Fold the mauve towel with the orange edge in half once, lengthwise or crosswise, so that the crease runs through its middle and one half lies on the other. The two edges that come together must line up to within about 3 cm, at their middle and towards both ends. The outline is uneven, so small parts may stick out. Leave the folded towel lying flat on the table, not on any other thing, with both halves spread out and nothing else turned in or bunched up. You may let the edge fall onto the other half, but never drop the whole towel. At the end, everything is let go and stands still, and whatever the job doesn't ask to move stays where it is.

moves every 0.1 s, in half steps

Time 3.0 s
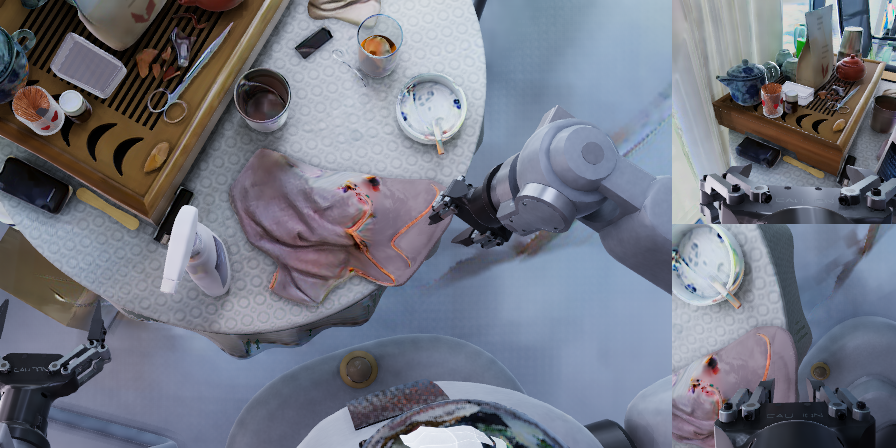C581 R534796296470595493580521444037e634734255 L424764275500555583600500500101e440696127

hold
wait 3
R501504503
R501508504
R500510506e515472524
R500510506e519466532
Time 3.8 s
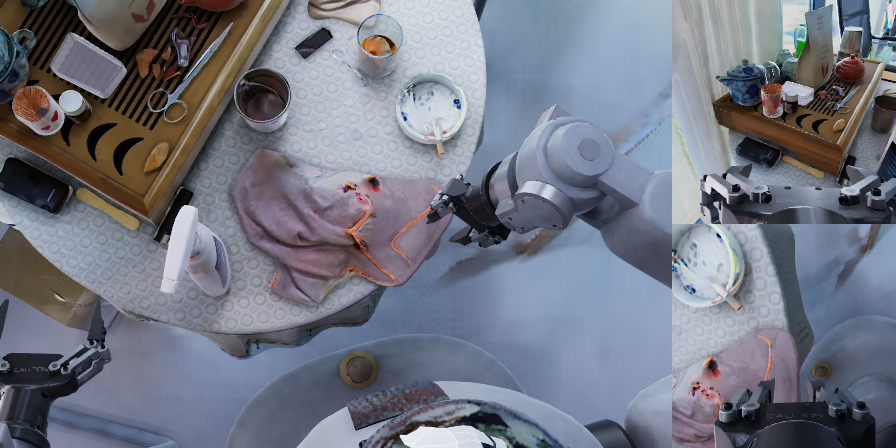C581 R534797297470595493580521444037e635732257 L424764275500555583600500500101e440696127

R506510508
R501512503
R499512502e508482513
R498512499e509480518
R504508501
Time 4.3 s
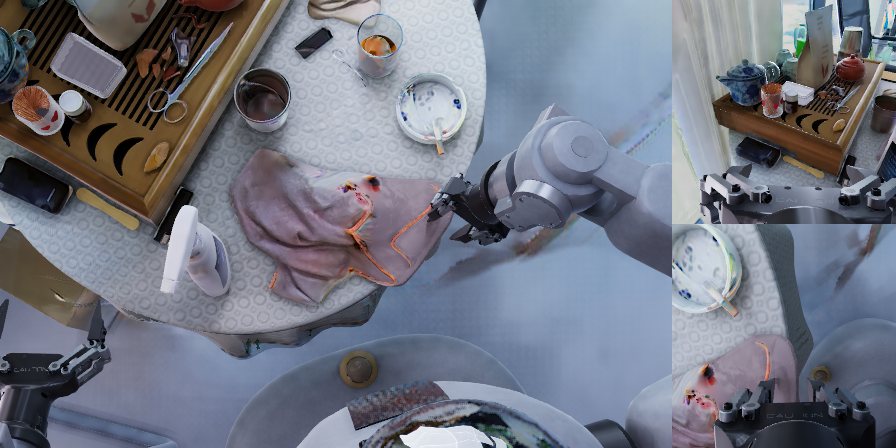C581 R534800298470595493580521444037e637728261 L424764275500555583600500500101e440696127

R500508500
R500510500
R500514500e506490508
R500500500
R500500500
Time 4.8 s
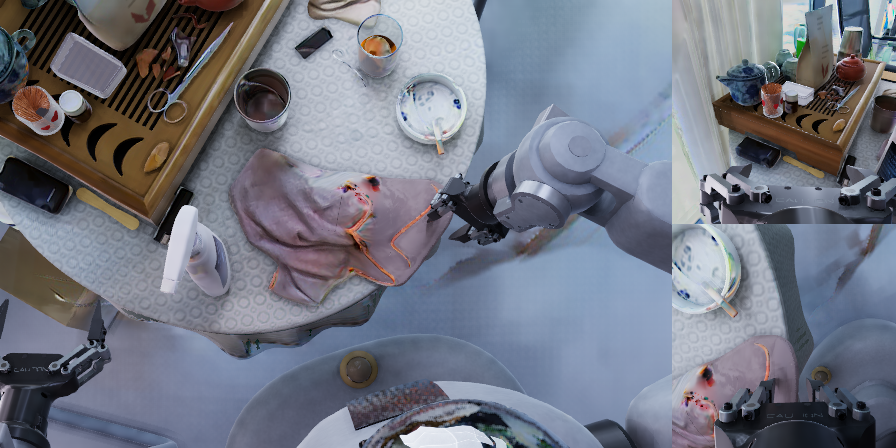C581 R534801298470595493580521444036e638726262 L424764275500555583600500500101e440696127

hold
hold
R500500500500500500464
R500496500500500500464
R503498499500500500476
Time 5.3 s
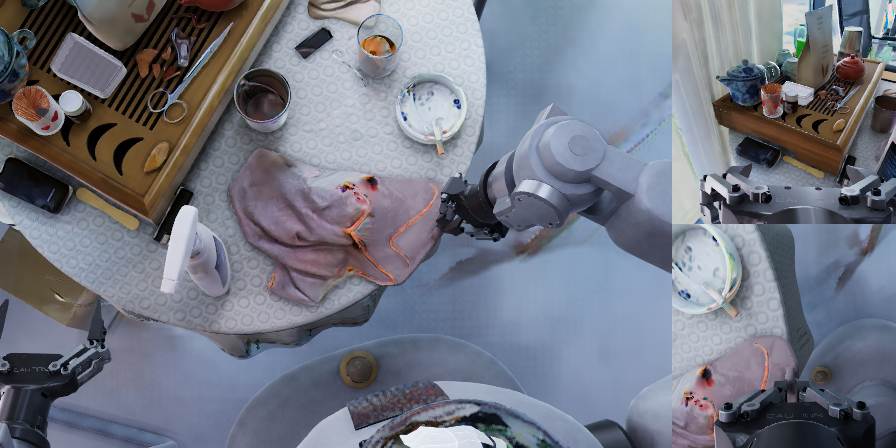C581 R534800298470595493580521444009e638726262 L424764275500555583600500500101e440696127

R501498498500500500492
R501498498500500500492
R500498500500500500492
hold
R498482499508498496492
R498468499516498491492
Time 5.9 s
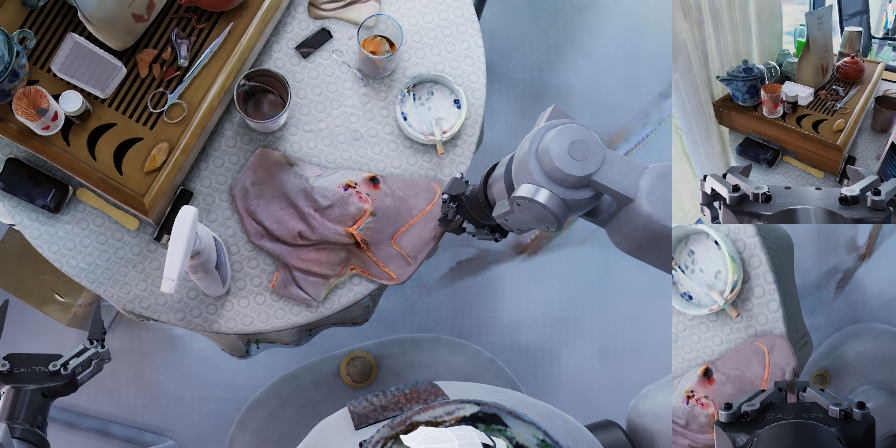C581 R535799299473596496581521444009e637726264 L424764275500555583600500500101e440696127

R488444498523492489492
R481430500525488487492e482492553
R468424502527484488492e471494568
R466426506527480488492
R453432503523474493492
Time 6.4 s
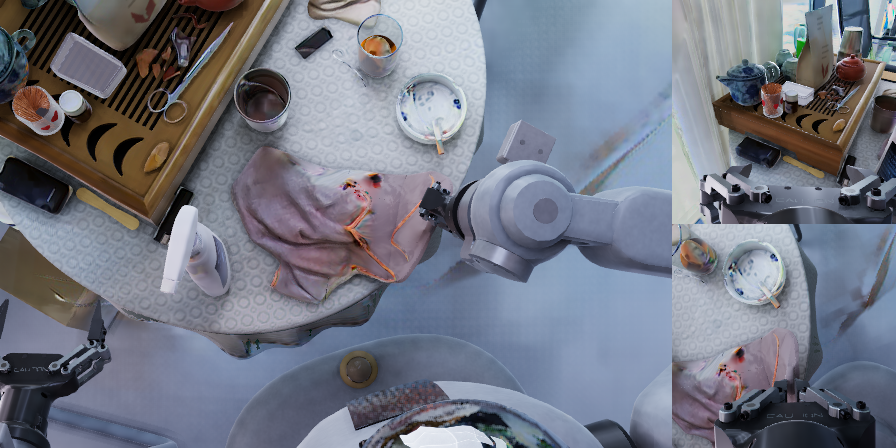C581 R529782299483597515589521459009e631722279 L424764275500555583600500500101e440696127

R454436510523470493492
R445440513518470496492e443412618
R431440517516468497492e431422605
R429454523511472497492
R432468519506476500492
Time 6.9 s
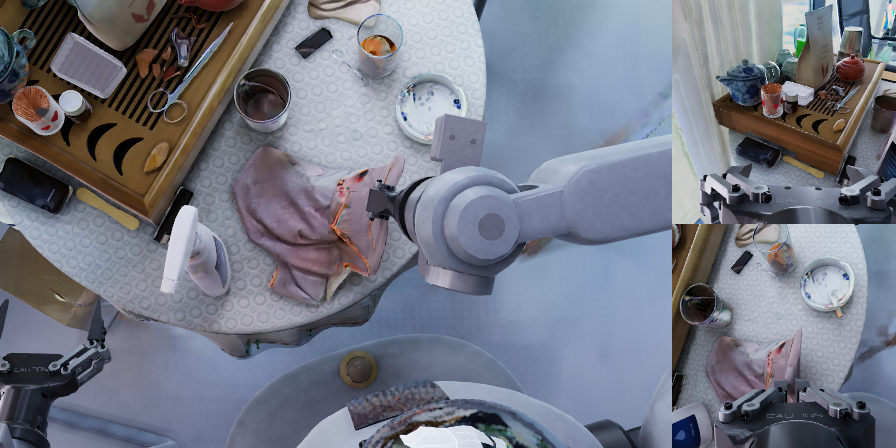C581 R514769301481596523597522487009e616706304 L424764275500555583600500500101e440696127

R442478516504480501492
R438484515502482501492e446468543
R431492517498482499492e439462545
R436494521500482500492
R439508519500488500492
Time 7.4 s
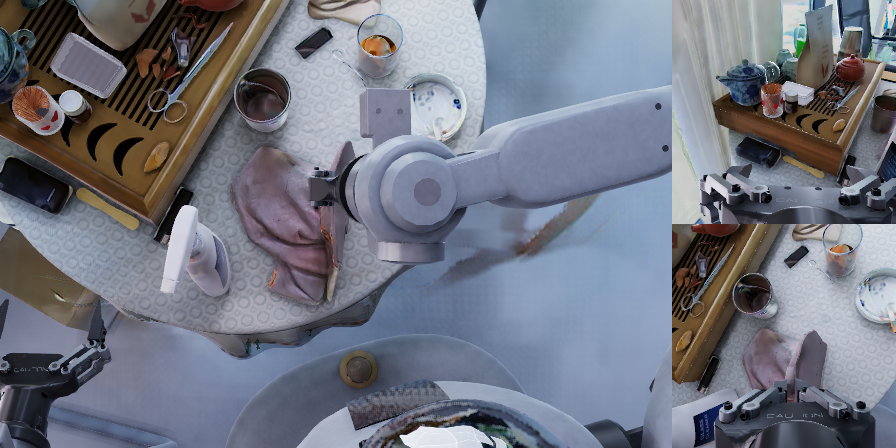C581 R497766304477595519597523503009e603701313 L424764275500555583600500500101e440696127

R440518516498492499492e443486525
R446522516496494499492e447480525
R470514513
R478518509501498498492
R477522505500496500492
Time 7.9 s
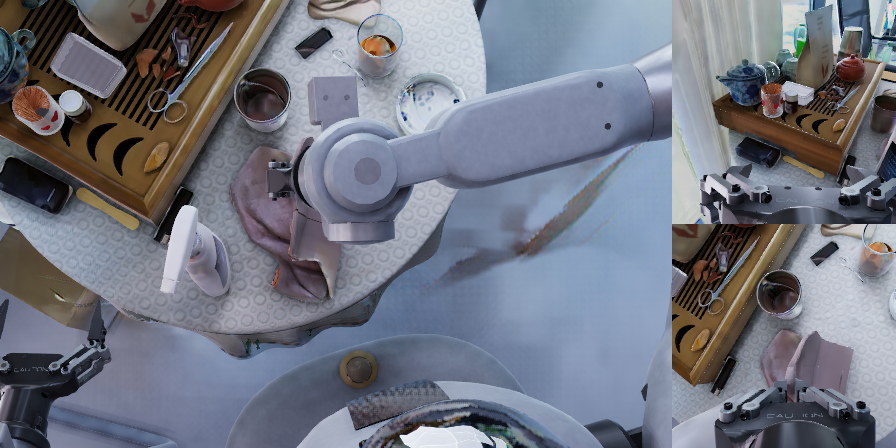C581 R487771307477596516597523507009e593700317 L424764275500555583600500500101e440696127

R479522506e480492508
R484518503e483488507
R488514504501498498492
R489512503
R491510503
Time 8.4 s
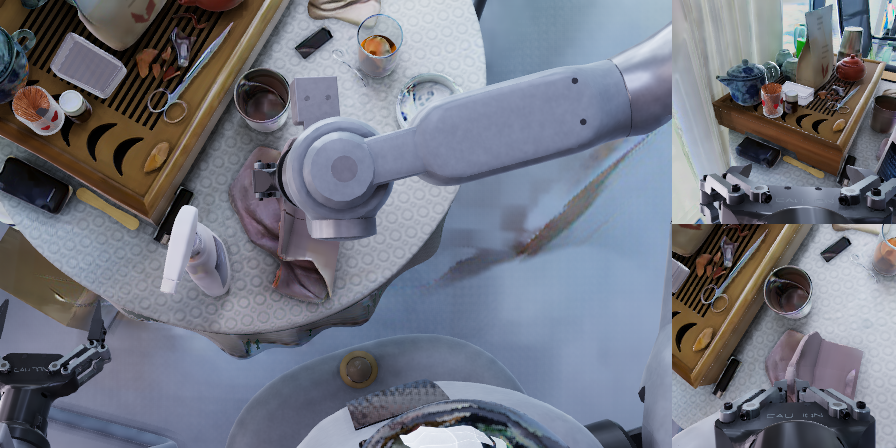C581 R484774307477596516597522509009e589699318 L424764275500555583600500500101e440696127

R491510503
R491510503500498500492
R491510503
R493508502
R496504501e497490503
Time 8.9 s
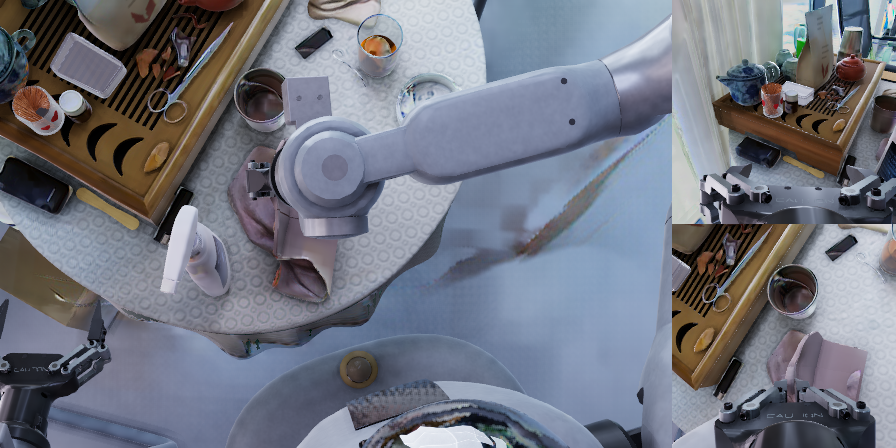C581 R482776308477596515597522509009e588700318 L424764275500555583600500500101e440696127

Re499490504
hold
hold
hold
R481504500496492501514
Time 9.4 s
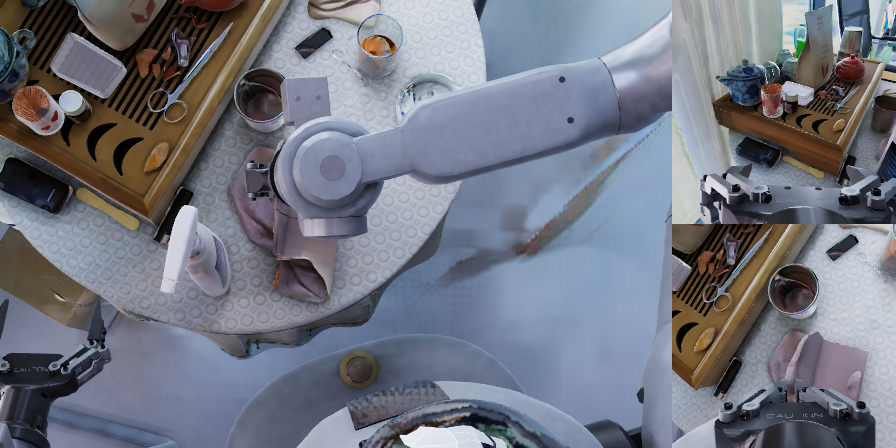C581 R481777307476596514597522511009e587699319 L424764275500555583600500500101e440696127

R466508499493484502506
R459508503493482502500
R461510502493482502500
R455524502486480504506e479532493
R454540504480478504506e479548489
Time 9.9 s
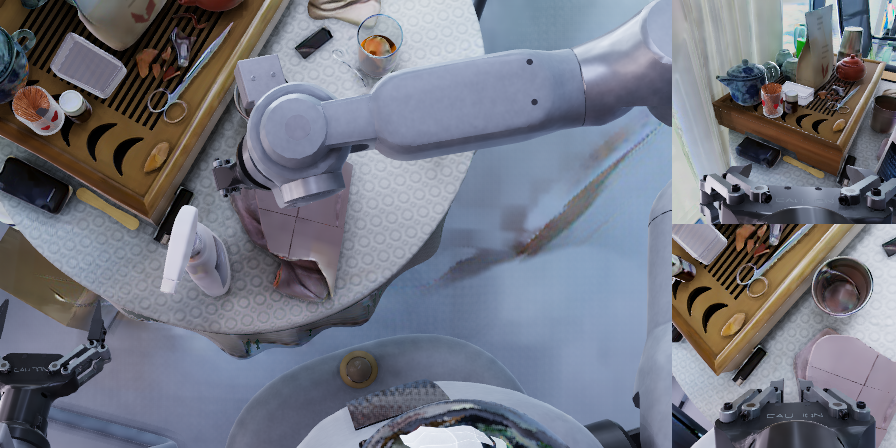C581 R470780307472596500592526527018e582702319 L424764275500555583600500500101e440696127

R465526505482488502512
R477500507490496499509
R489456501495498503514
R501424498499500504510e513498500
R533442496501500504510e540508492
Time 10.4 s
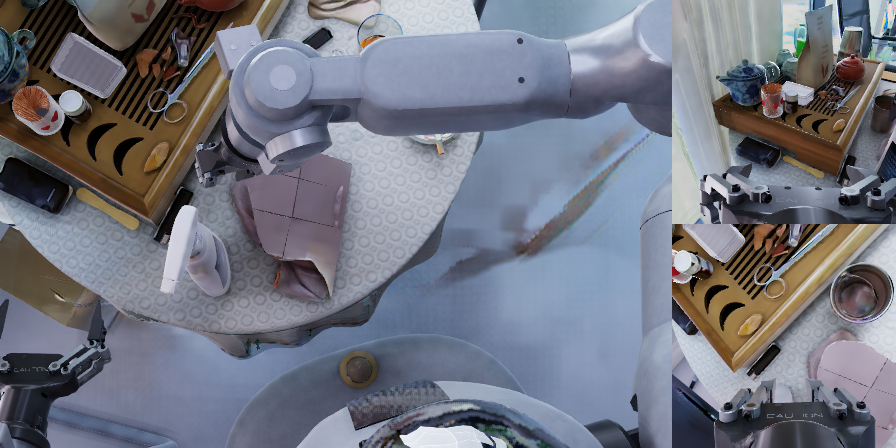C581 R468774307471596493591529529035e580705318 L424764275500555583600500500101e440696127

R556476485499498504506
R548500489
R518526491
R511550493
R516558495497498497500
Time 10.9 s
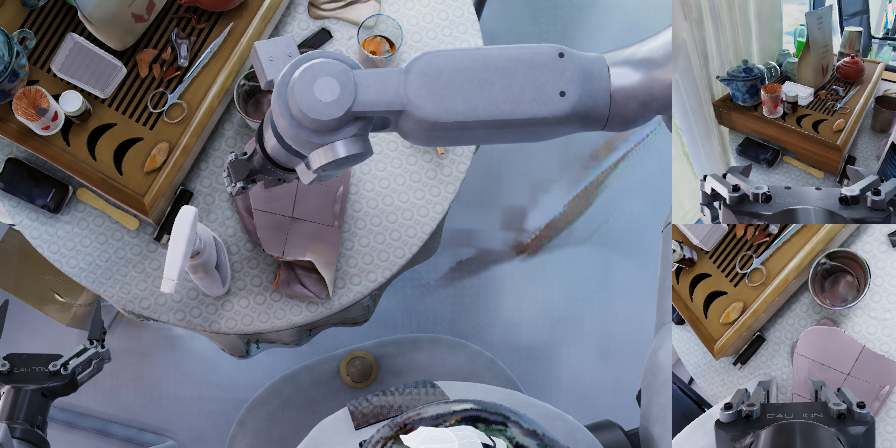C581 R476779305471595492590530530039e589707316 L424764275500555583600500500101e440696127

R511532497
R501526503e499524489
R493526502e495528490
R492528497496500501500
R494520500
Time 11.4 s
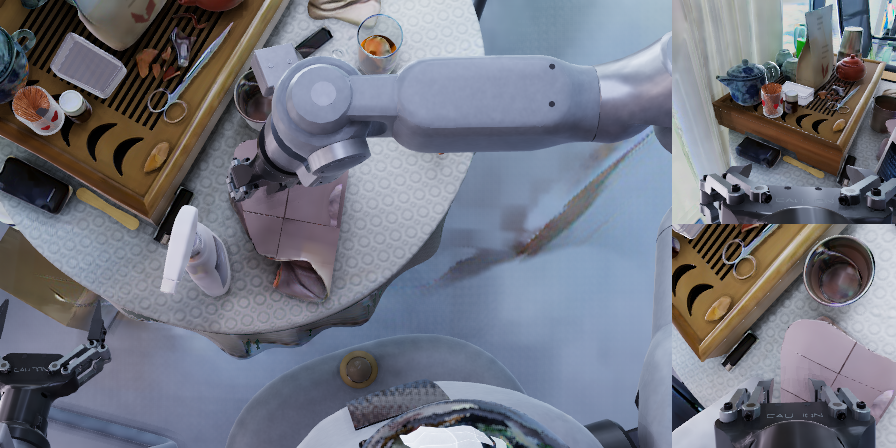C581 R475785305471595490590530530039e588712314 L424764275500555583600500500101e440696127

R497516503
R496514499
R496514499
R496512499
R496512499
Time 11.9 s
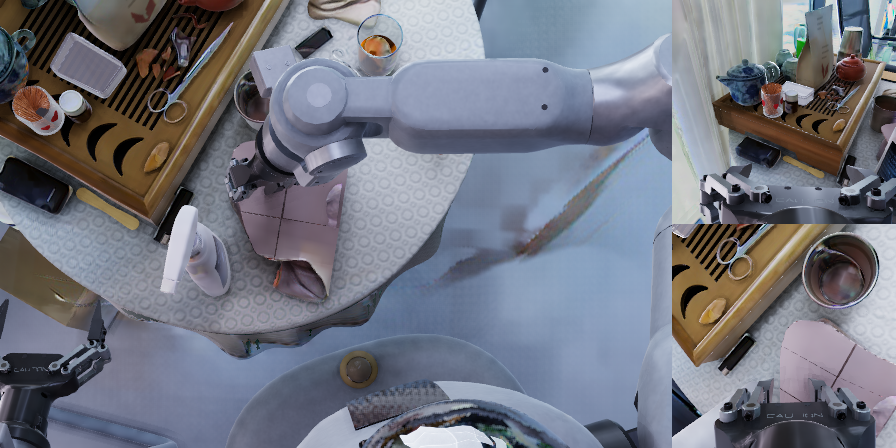C581 R474789306471595490590531530040e587714314 L424764275500555583600500500101e440696127

R496512499
R498508499
hold
hold
hold
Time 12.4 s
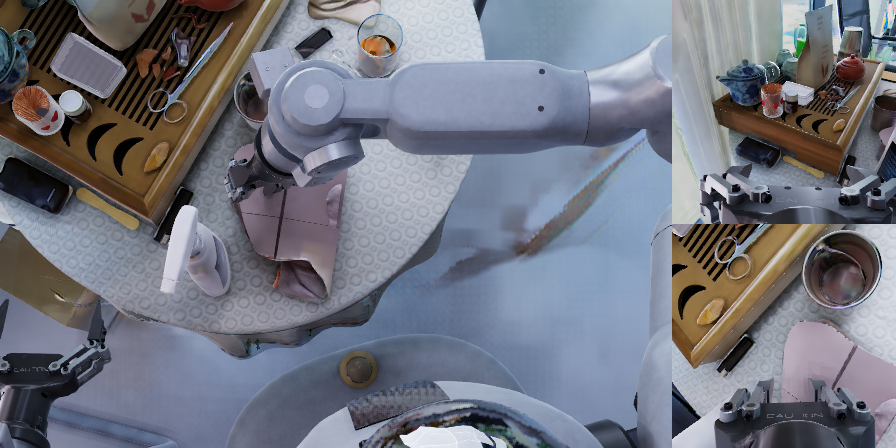C581 R474790306471595490590531530040e588714313 L424764275500555583600500500101e440696127

R505468497
R509436497503500499500
R529410501508504507500
R550406496511506512500
R558430490509504511500
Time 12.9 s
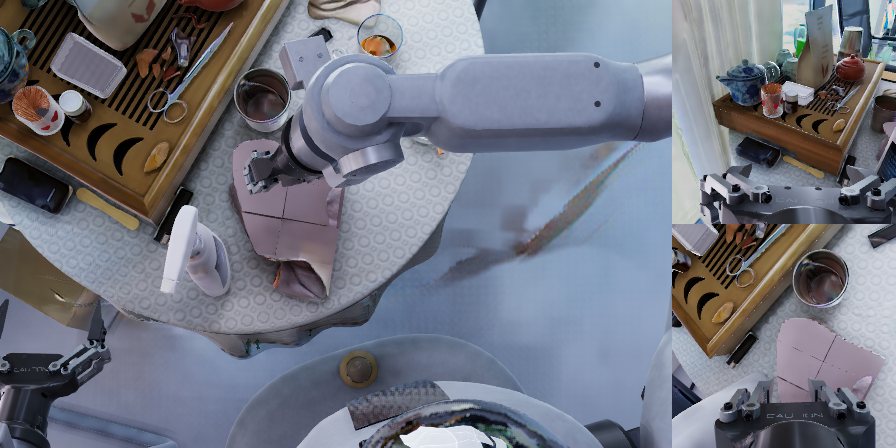C581 R482773306467594495590533528040e597708313 L424764275500555583600500500101e440696127

R549450485507502511500e572488475
R552464490506502508500
R550464489504502508500
R528478492
R508492494
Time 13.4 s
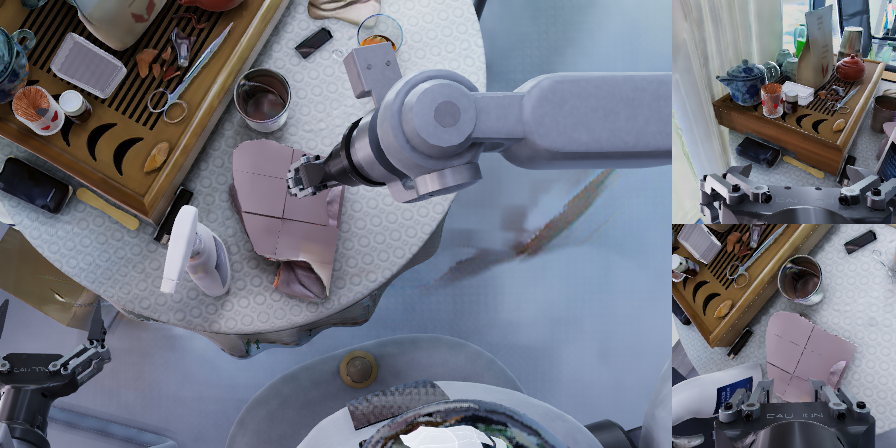C581 R492766304462592500589537528040e612705308 L424764275500555583600500500101e440696127

R501498496
hold
hold
hold
hold
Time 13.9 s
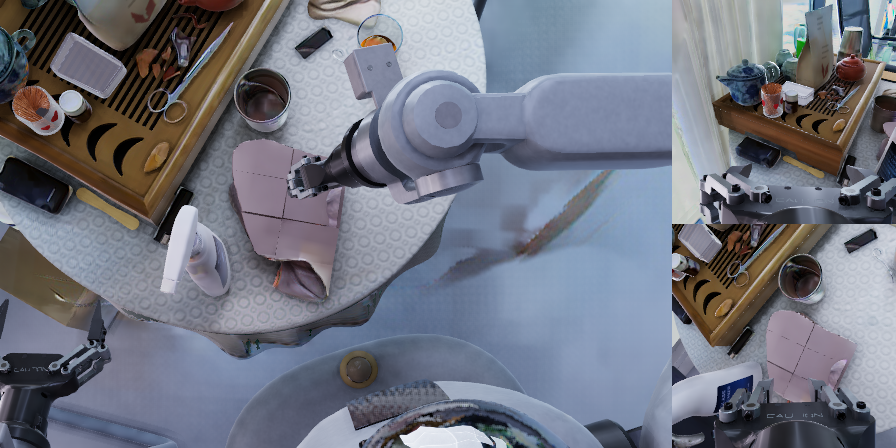C581 R492766304461592499589537528040e612705308 L424764275500555583600500500101e440696127

hold
hold
hold
hold
hold
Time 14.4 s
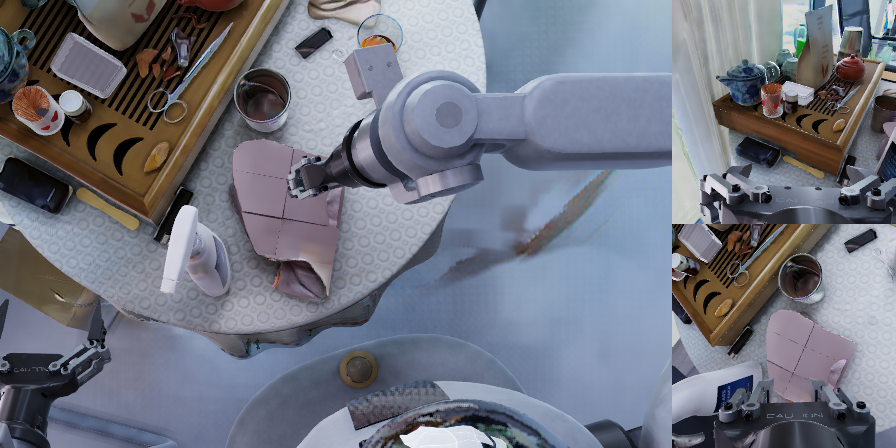C581 R492765304461592499589537528040e612705308 L424764275500555583600500500101e440696127

hold
hold
hold
hold
hold
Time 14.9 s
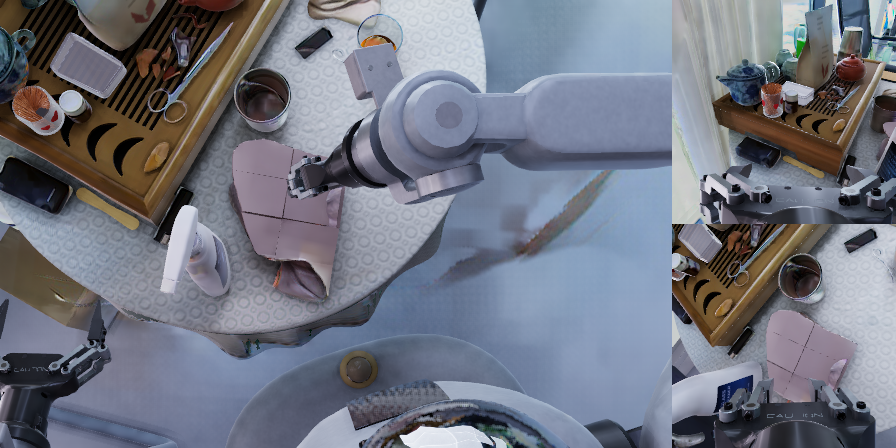C581 R492765304461592499589537528040e612705308 L424764275500555583600500500101e440696127

done
